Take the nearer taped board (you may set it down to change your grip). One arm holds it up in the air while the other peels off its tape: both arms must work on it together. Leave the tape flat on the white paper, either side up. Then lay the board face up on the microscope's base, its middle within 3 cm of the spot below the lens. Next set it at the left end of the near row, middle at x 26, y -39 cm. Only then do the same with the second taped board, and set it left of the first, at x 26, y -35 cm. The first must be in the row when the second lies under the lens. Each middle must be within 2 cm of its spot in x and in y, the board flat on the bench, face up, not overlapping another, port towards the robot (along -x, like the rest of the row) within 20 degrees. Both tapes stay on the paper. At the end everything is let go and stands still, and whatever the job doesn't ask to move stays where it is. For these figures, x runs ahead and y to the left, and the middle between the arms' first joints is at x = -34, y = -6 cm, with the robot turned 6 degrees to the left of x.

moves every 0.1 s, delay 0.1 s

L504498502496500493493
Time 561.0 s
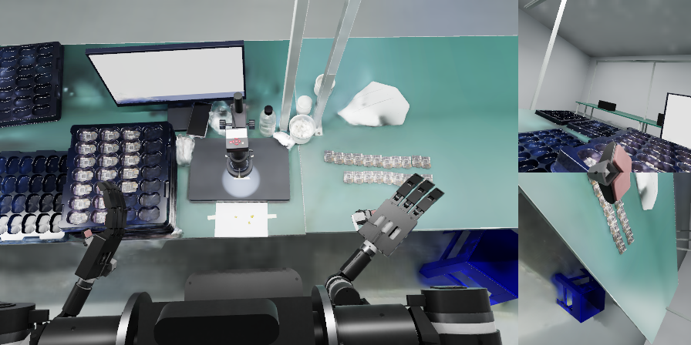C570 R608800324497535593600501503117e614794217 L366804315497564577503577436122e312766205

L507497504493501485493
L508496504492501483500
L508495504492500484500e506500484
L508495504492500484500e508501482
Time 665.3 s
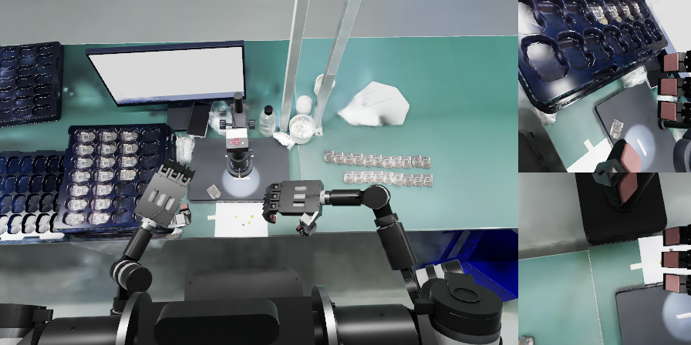C570 R534822320452551428460560569084e622790264 L440807338582554520533484407076e406788204

R501506495501504502500 L486494503496499492500
R501504496499503501500 L490495503497499494500
R501504497500502501507 L490495503497499494500
R501505497501504502507 L489494502496499492500
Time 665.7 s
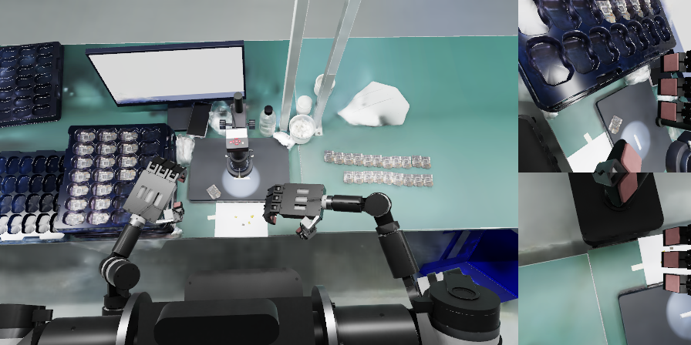C570 R534824318448550431462558572087e623791258 L436804338587545518532475409076e404789206

R501505495500504502500 L486494503496499492500
R501504496499502501500 L490496502497499495500e490504506
R501504497500503501500 L490495502497499494505
R500505496501504502500 L488494502496499492505
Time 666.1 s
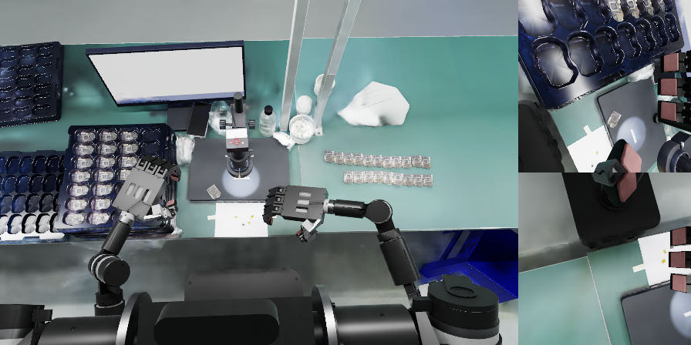C570 R535826317443549434464557574091e623792253 L432802339592536517530466411078e402790209

R500506495500504502500 L486494503496499492500
R501504496499503501500 L490496503497499495500
R501503496500503501506 L490496502497499495500
R501505497501504502506 L489494502496499492500
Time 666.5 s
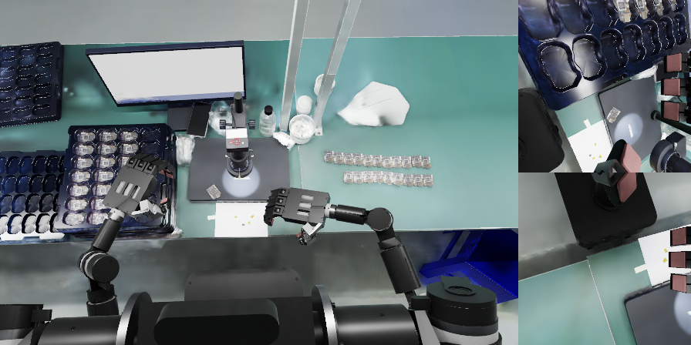C570 R535828315438548437467556576093e624793247 L427800339595527516527458413081e400791212

R501506495500504502500 L487494503496499492500
R500504496499503502500 L490495502497499494500
R500504497500502502500 L490495502497499494500
R501505496500503502500 L488494503496499492500
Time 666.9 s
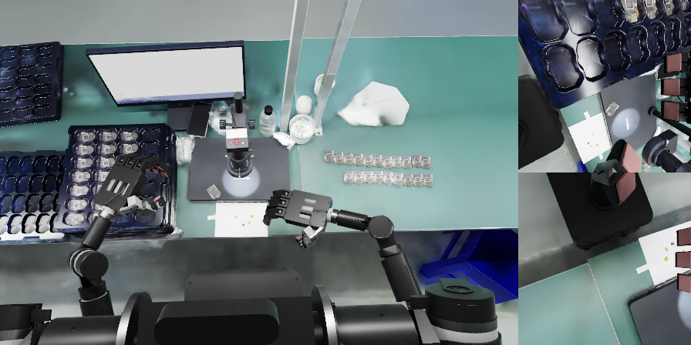C570 R535830314434546441469555578097e624793241 L423798340597516516522450416081e398792215

R501505495500504502500 L486494503495499492500
R500503497500503501500 L490496502497499495500
R500504496500503501507 L490496503497499495500
R500505496500504502507 L488494502496499492500
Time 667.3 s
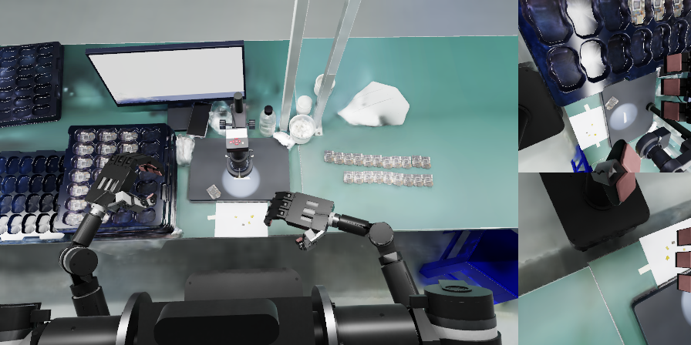C570 R536832312430545444472554579100e624794236 L418796341598506517517443420081e395792218

R500505495500504502500 L487493503496498492500e488502506
R500504496 L491496502497499494500
R500504496500503502500 L490497502497499495506
R501504497500504502500 L488495502495499492506
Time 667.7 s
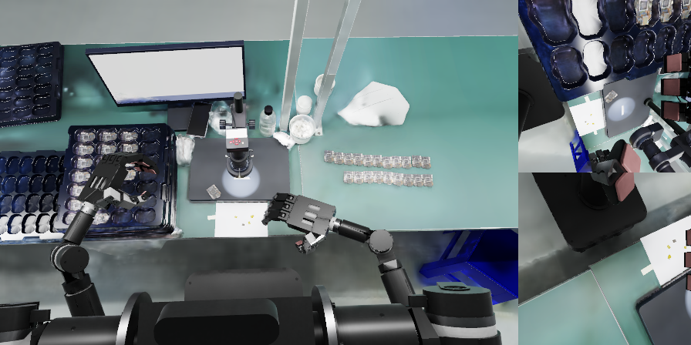C570 R536834311426544448474553581104e623793230 L414793341598496519512437423083e392793220

R500505495500504502500 L487494502496499492500
R500504496500503501500e492500488 L490496502498499495500
R500504496499503501506 L490496502497499494500
R500504497500503502506 L489495502496499492500
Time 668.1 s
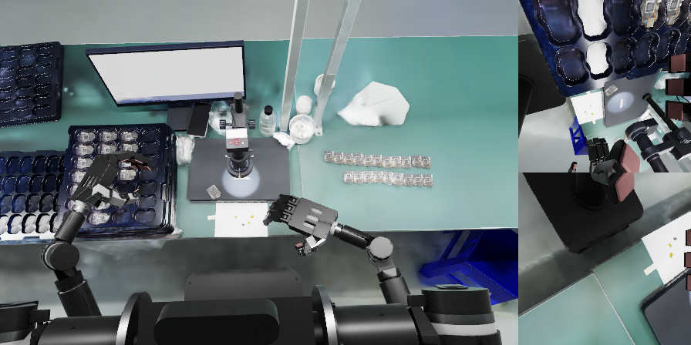C570 R536836309423542452478552582106e620793224 L409791342597486520505432427086e389794223

R500505496500503502500 L489495503496499493500
R500504496500503502500 L490495502496499494500
R500503496500503502500 L491496502497499495500
R500503497500503501500 L491497502498499495500
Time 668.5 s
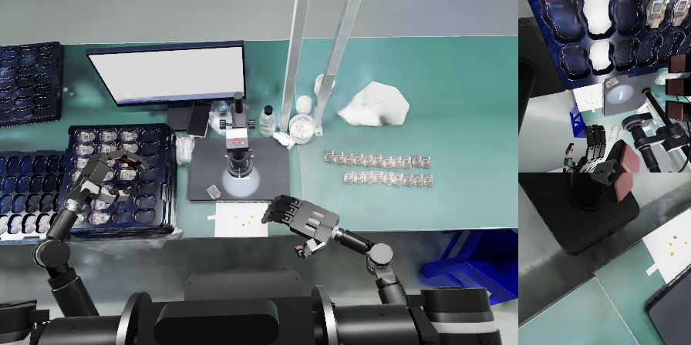C570 R536838308420540456480551583110e618793220 L405789342594477523499427431086e387794226

R500503497500502501500 L492496501498500495500
R500503498500502501500 L493497501497500496500
R500503498500502501500 L493497502498499497500
R500502498500502501500 L494497501498499497500
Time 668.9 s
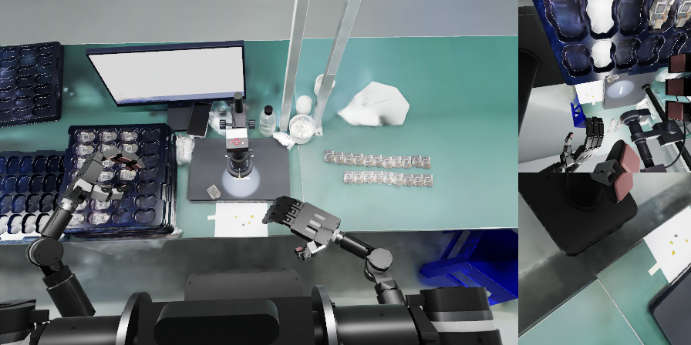C570 R536839307418539459482551584110e617792216 L402788343592471524494425434086e385794227

R500501498 L496498500499500497500
R500501499500501501507 L496499501499500498500
R500502499500501501507 L496498501498499498500
R500502498 L496498501499499497500
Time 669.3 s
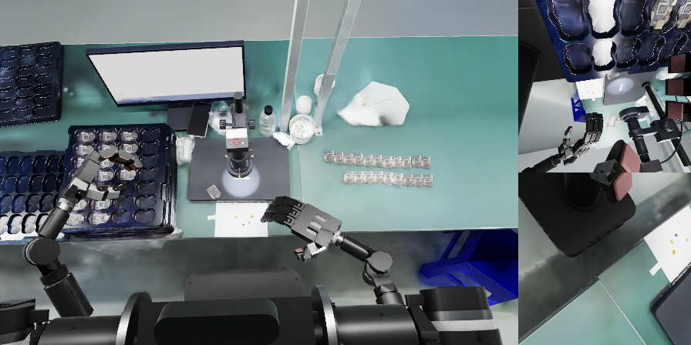C570 R536840306416538461483551585116e616792214 L400787343591467526491424436086e384794228

R500501499500501501500 L496498501e493500499
R500501500 L497499500499500498500e493500500
R500501499500501500500 L497500500
L497499500499500499500
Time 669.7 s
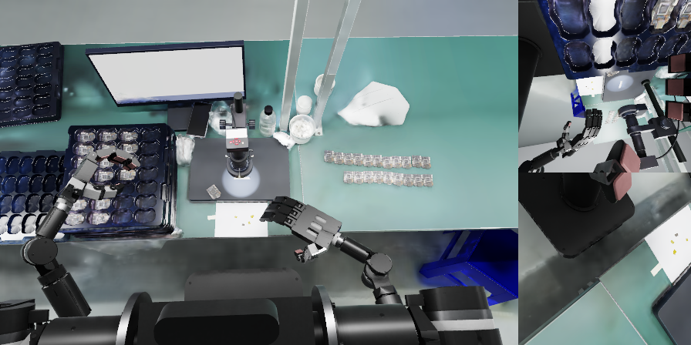C570 R536840306416537462484551585117e615792213 L399787343589464527488424436086e382794228

R500501499500501501500 L497498500499500498500
L497499501
L498499501499500499500
R500501499500501500500 L498499500
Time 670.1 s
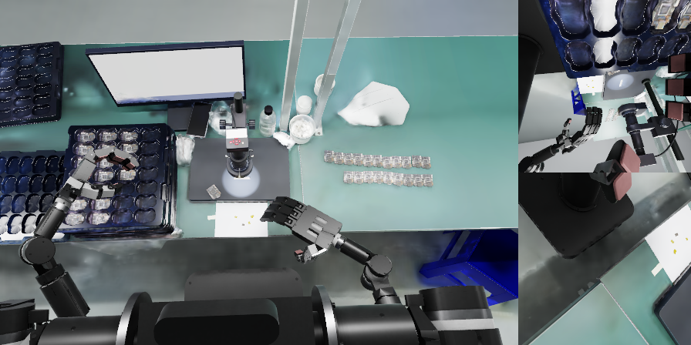C570 R537841306415537462484550585117e614792212 L398786343589462527487423437086e381794229

L497499500499499499500
R500501499 L497499501
R501501499500501500500 L498499501500500498500
L498498500
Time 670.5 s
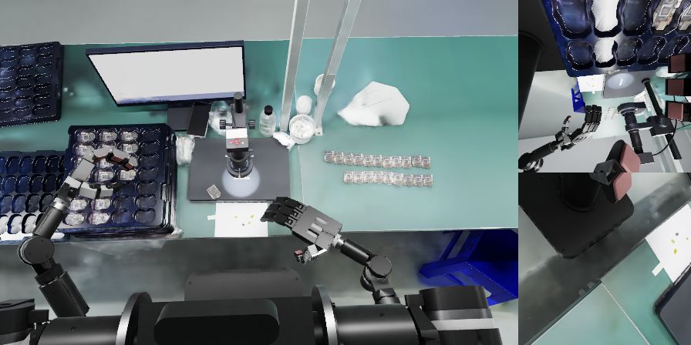C570 R537841305415537463485551585117e614791211 L397786344588461528485423438086e381794229

R500501499500502501500 L497499500499500499500
L498499500
hold
hold
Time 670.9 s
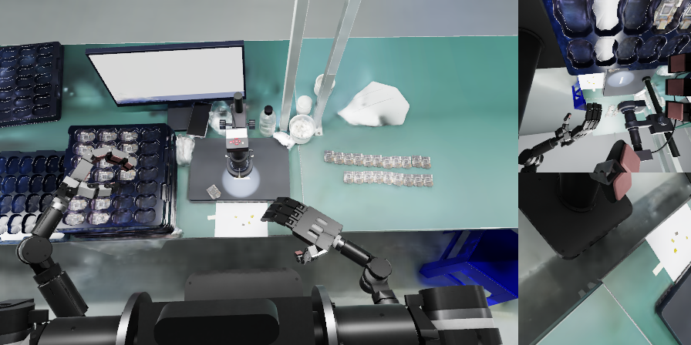C570 R537841305414536464486550585117e613791210 L396785344587460528484422439086e380794230

hold
hold
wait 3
R494502502
R489503504
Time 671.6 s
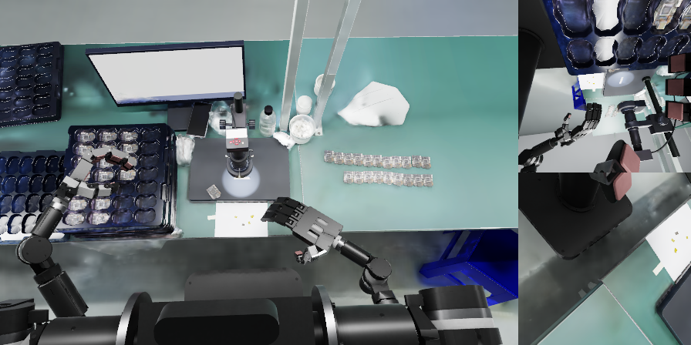C570 R536841305414536465486550585117e613791210 L396785344587460528484423439086e380794230

R487502505
R487502505
R487502505500501500500
R487502505
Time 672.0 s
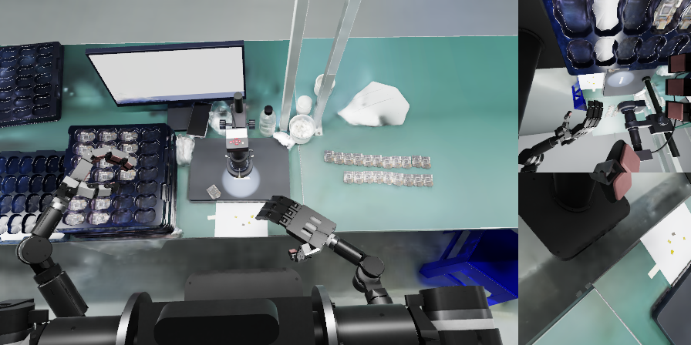C570 R531843307413536465487551585117e609792212 L396785344587460528484423439086e380794230

R487502505
R487502505
R487501505500501500500
R487501505
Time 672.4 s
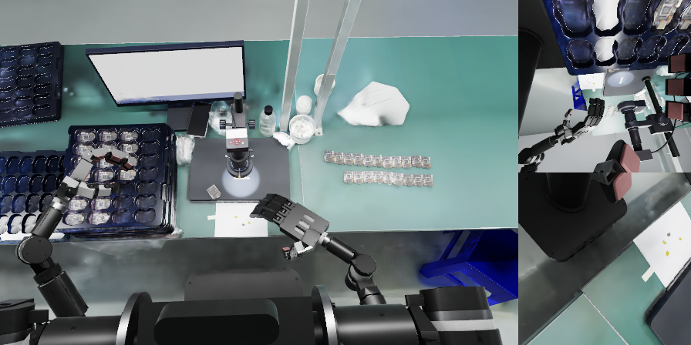C570 R526844309413536466488551585117e605793214 L396785344587460528484423439086e380794230

R487502505
R487502505
R487502505501501500500e484500502
R487502505e483500502
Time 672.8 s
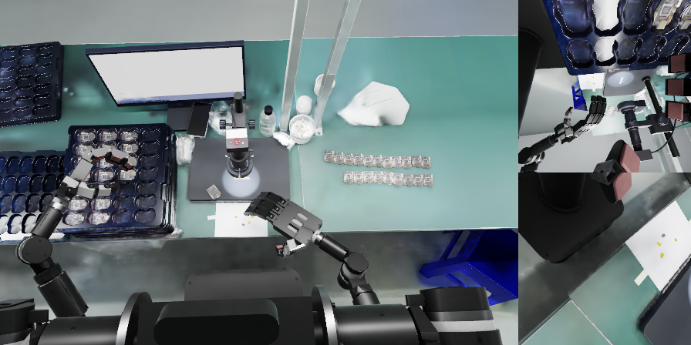C570 R520845311413537467489550586117e600793216 L396785344587460528484423439086e380794230

R486502504
R488502505
R488501505
R487502505500501500500
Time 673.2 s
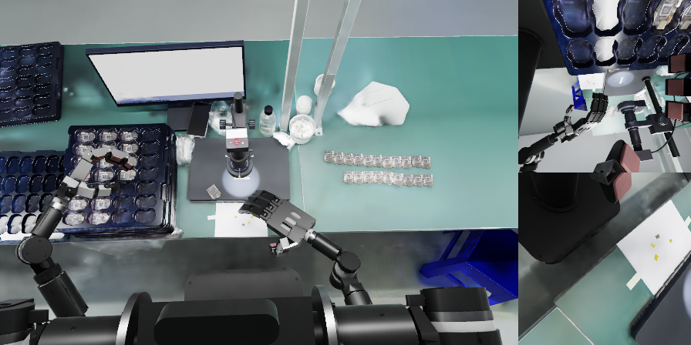C570 R515846313413536468489550586117e595793217 L396785344587460528484423439086e380794230

R487502505
R486501505
R487502505
R487502505500501500500
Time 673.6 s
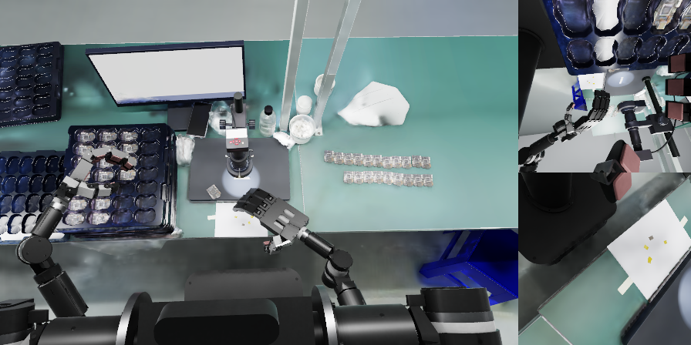C570 R509847315412537468490550586117e590793219 L396785344587460528484423439086e380794230

R487502505
R487501504
R488501505
R487502505
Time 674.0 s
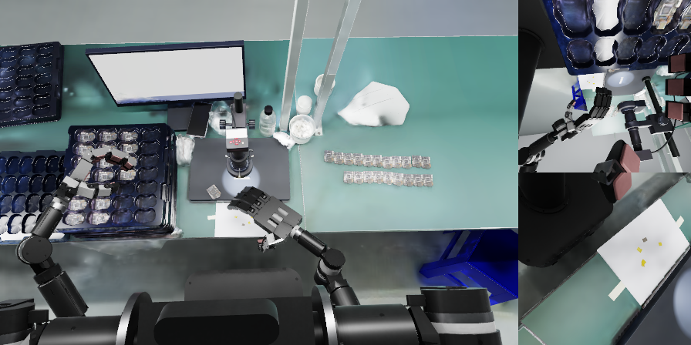C570 R504848317412537469491550586117e586793221 L396785344587460528484423439086e380794230

R487502505500501500500e485497504
R487501505e485497503
R487501505
R487502505
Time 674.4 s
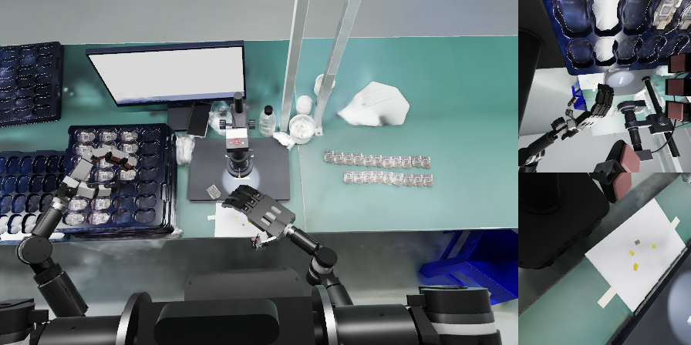C570 R498849319412537470492550586117e580792223 L396785344587460528484423439086e380794230

R487502505500501500500
R488501505
R487501505
R487502505
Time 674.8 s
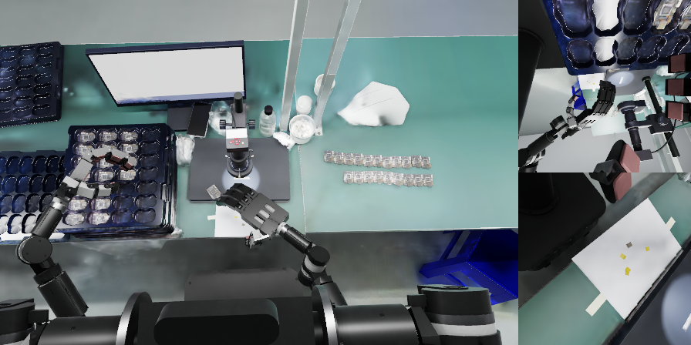C570 R493850320412537471492550586117e575791225 L396785344587460528484423439086e380794230

R487502505500501501500
R487501505
R487501505e495499507
R488502505e496500508
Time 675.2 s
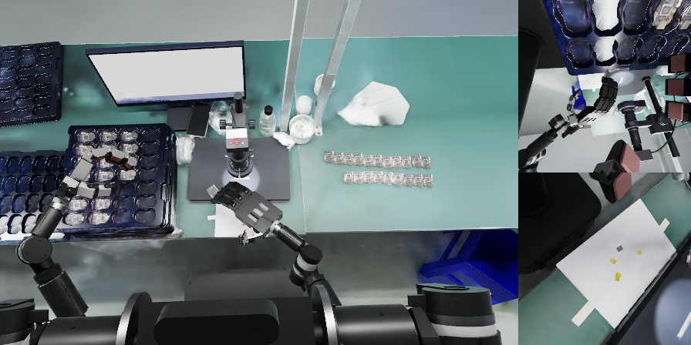C570 R488851322411536472493550586117e571790228 L396785344587460528484423439086e380794230

R488501504500501500500
R489501504
R492501503
R494502503
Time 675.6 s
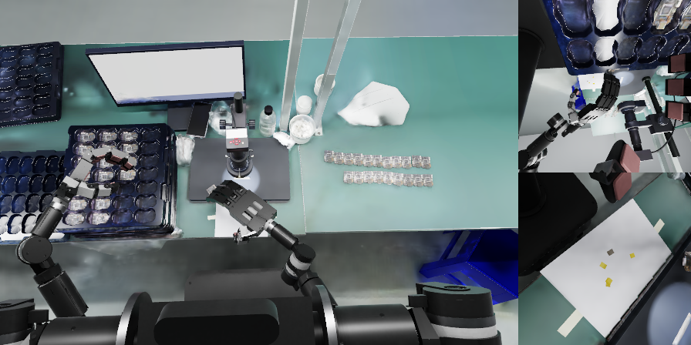C570 R483852324411537472494550586117e568789230 L396785344587460528484423439086e380794230

R494503503
R493502503e501501506
R494502503e502502506
R496503502
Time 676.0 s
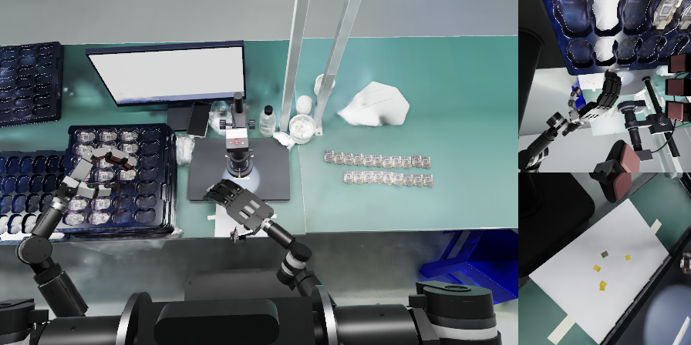C570 R480853325411536473494550586117e566788233 L396785344587460528484423439086e380794230

R496503502
R496502502
R496501502
R496501502
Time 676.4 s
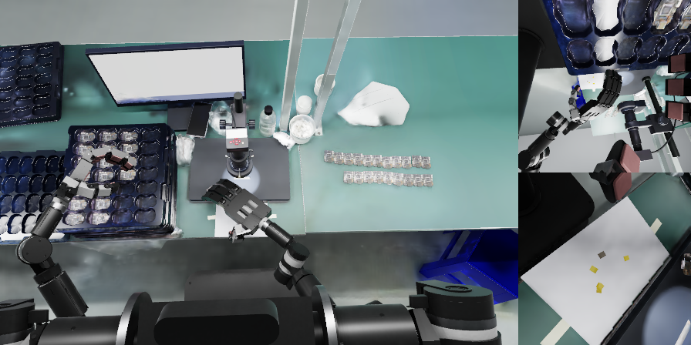C570 R479854326411537473494550586117e565788235 L396785344587460528484423439086e380794230

R497501501
R498501501e504502503
R498501501e504503504
R498502501
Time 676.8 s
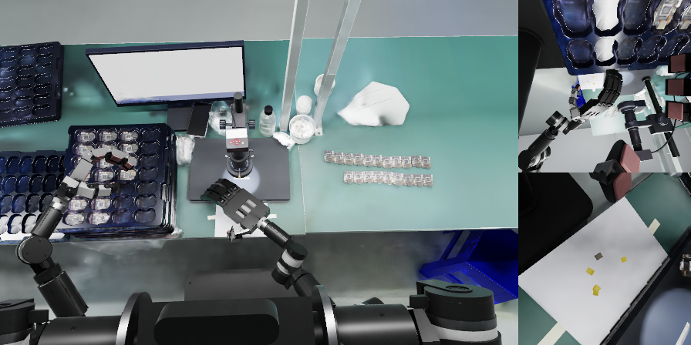C570 R477855326411536473494550586117e565788236 L396785344587460528484423439086e380794230

R498502501
R498501501
R498500501
R498500502
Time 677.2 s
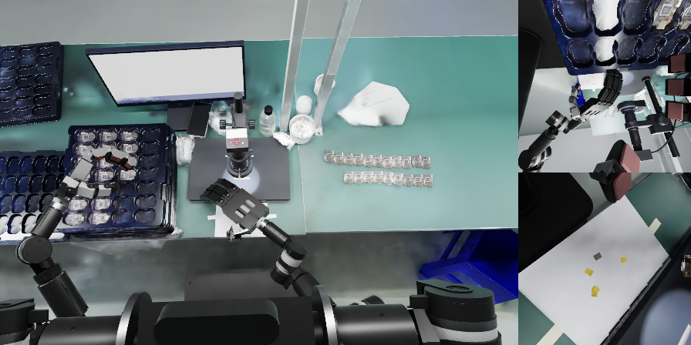C570 R477855327411536473494550586117e565788237 L396785344587460528484423439086e380794230

R498501502
R498501501
R498501501e504502503
R498501501e505503503
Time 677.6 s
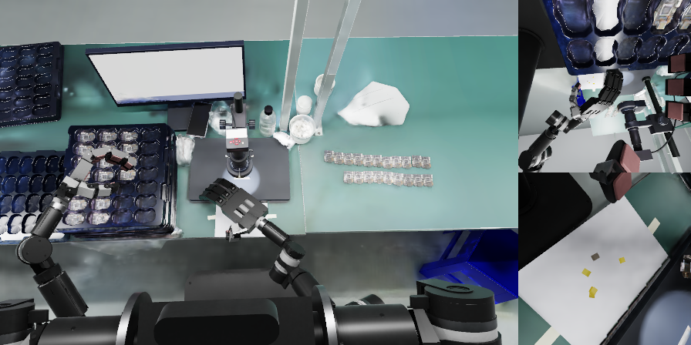C570 R476856327411536473494550586117e564788238 L396785344587460528484423439086e380794230

R498501501
hold
hold
hold
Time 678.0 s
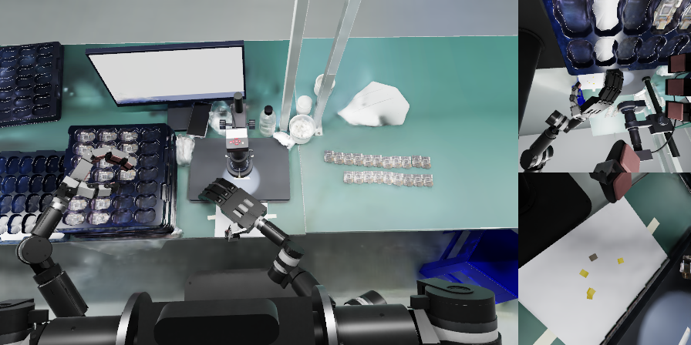C570 R475856327411536473494550586117e565788239 L396785344587460528484423439086e380794230

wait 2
R499501499
R498503498
R498503498
R498502498
R499502498
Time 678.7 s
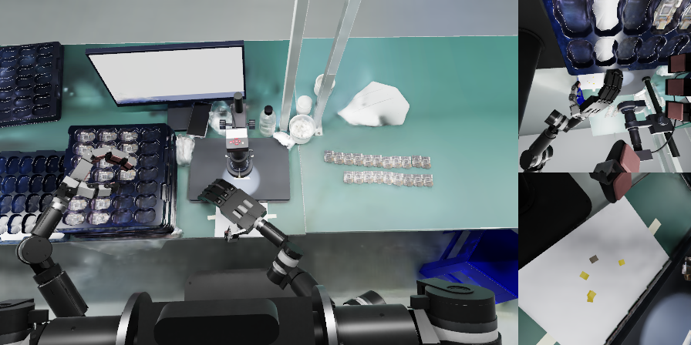C570 R475857327411536473494550586117e564788239 L396785344587460528484423439086e380794230

R499502498
R499502499
R498502499
R498501499
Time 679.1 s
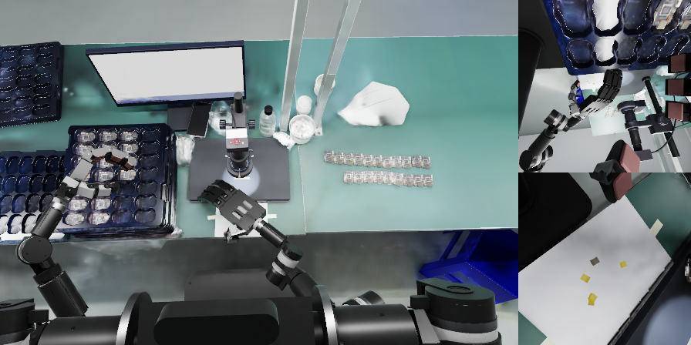C570 R474858326411536473494550586117e564787239 L396785344587460528484423439086e380794230

R499501499e504502500
R500502499e505503501
R500502499
R500502500
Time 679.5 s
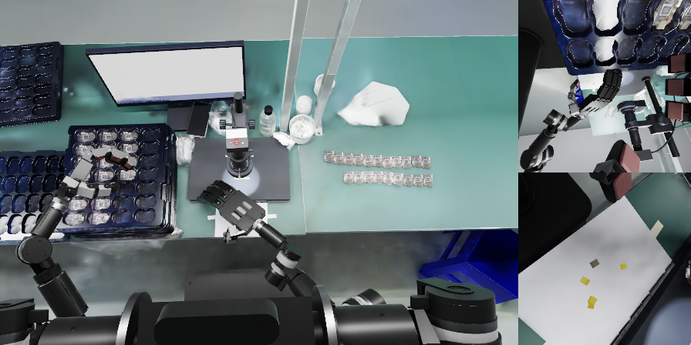C570 R474858326411536473494550586117e564788239 L396785344587460528484423439086e380794230

R500503500
R500503500
R500502500
hold
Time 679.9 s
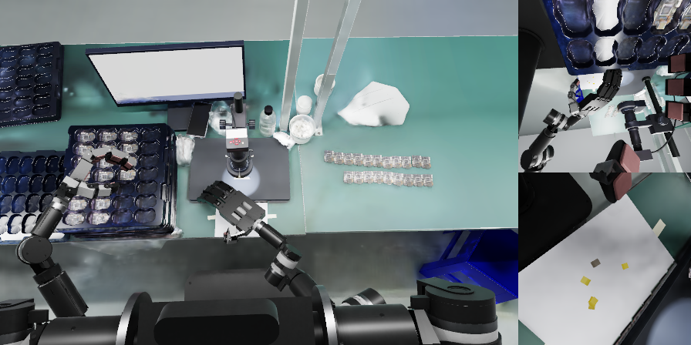C570 R474859326411536473494550586117e564788240 L396785344587460528484423439086e380794230

hold
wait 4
R500500500499500501500
R502500501499501501500
R504501502500502500500
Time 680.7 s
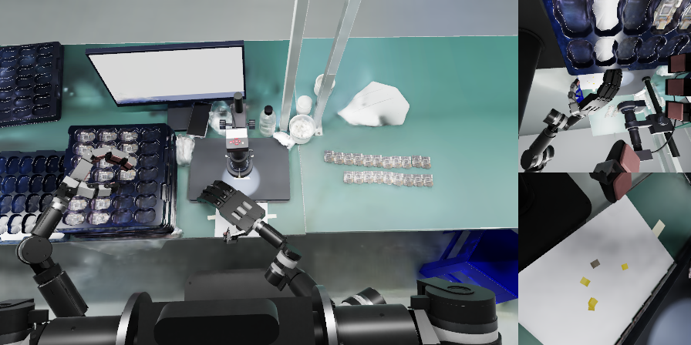C570 R474859326411535473494551586117e564788240 L396785344587460528484423439086e380794230

R504501502499503500500
R504500502499503500500
R503500502
R502500501500502501500
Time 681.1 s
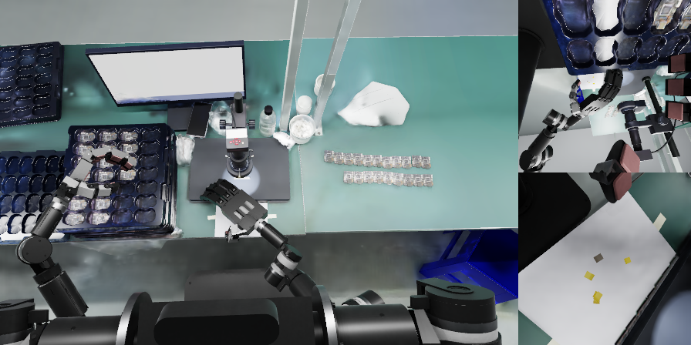C570 R475860327410536476497551586117e563787239 L396785344587460528484423439086e380794230

R503500501
R502500500499502500500
R502500501
R501499501500502501500
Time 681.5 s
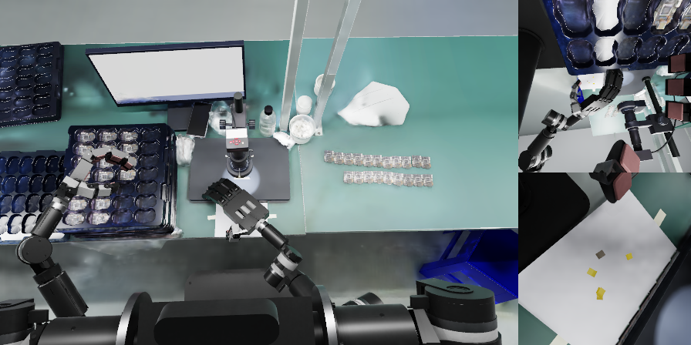C570 R477860328409536478499551586117e563787238 L396785344587460528484423439086e380794230

R502500501
R501500500
R501500501500501500500
R502500501500502500500
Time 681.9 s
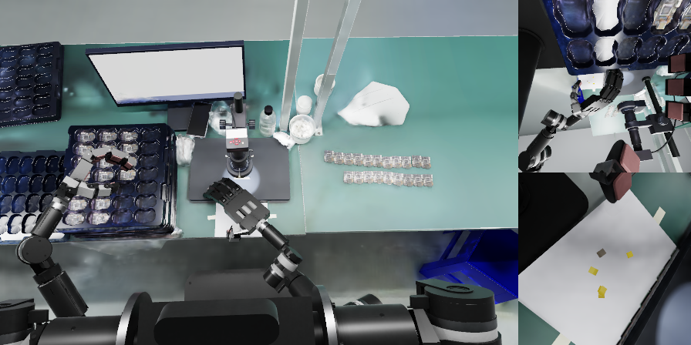C570 R477860328409536480501551586117e562787237 L396785344587460528484423439086e380794230

R501499501
R501500501499501500500
R502500501499502500500
R502499501
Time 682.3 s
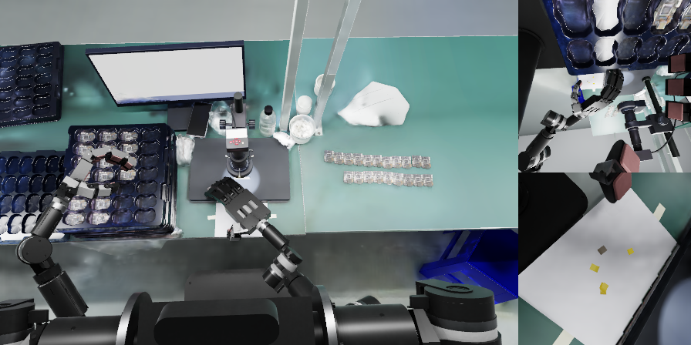C570 R478860329408536482503551586117e562787236 L396785344587460528484423439086e380794230

R501500501500501501500
hold
hold
hold
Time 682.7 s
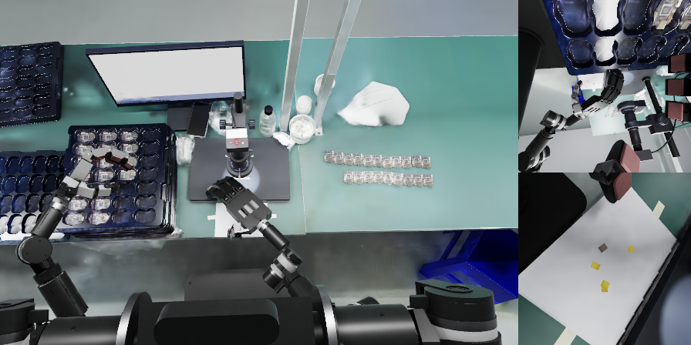C570 R479860329408535483504551586117e562786236 L396785344587460528484423439086e380794230

hold
R500494499
R500488499
R500488500
R497491496498499499500
R494493492497497499500
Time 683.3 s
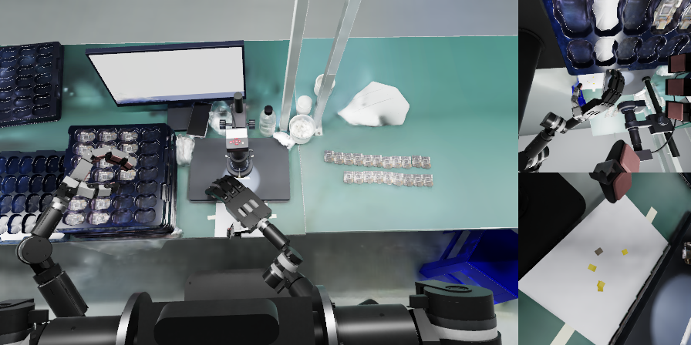C570 R478855329408535483504552585117e563787234 L396785344587460528484423439086e380794230

R493493491497496499500
R493493492496497499500
R493494493496497498500
R495496495498497498500
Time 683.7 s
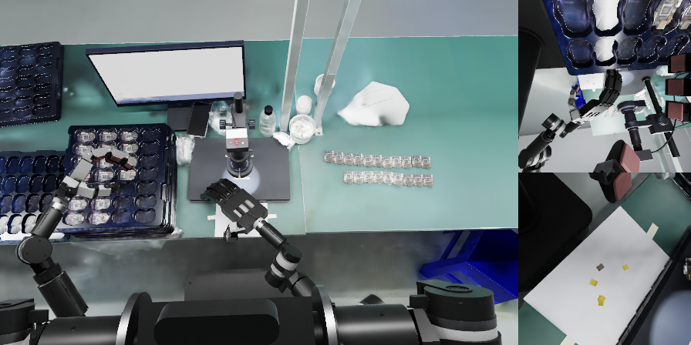C570 R475852324409534476501558582117e568790235 L396785344587460528484423439086e380794230

R496495495498497499500
R493493492496497499500
R494494493497496498500
R495494493498495498500
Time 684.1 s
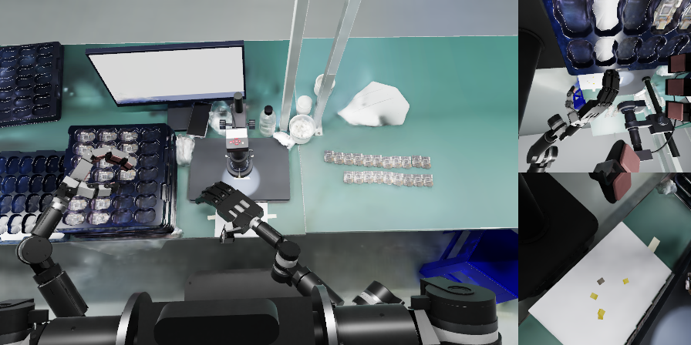C570 R471849321410533470498563577117e577793243 L396785344587460528484423439086e380794230

R495495494498495497500
R497497496499496497500e524494548
R495503495501500499500
R491506496502505502500
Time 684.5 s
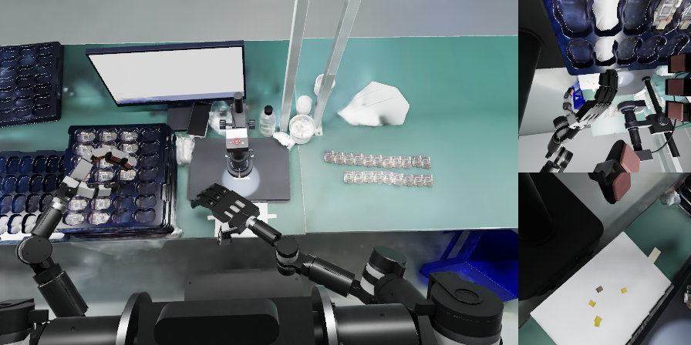C570 R469847319413535466496564576117e587792259 L396785344587460528484423439086e380794230

R491508495501506502500e418485412
R492509495501506503500e421475429
R491508492500508506500e439473453
R491507492500507505500e457476471
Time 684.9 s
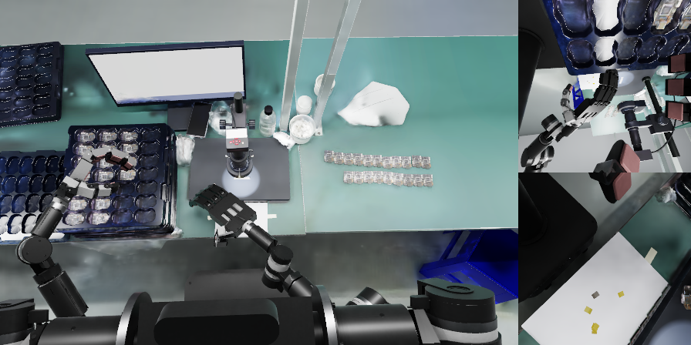C570 R466850318411535473499560580117e566789235 L396785344587460528484423439086e380794230

R492504494499505504500
R493503497499504502500
R494503498500503502500
R494502497501503502500
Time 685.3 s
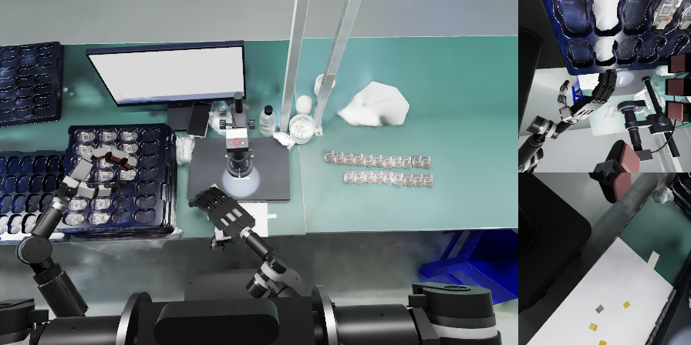C570 R464852316408532479502560580117e554782228 L396785344587460528484423439086e380794230

R495503498501503501500
R496501498
hold
hold
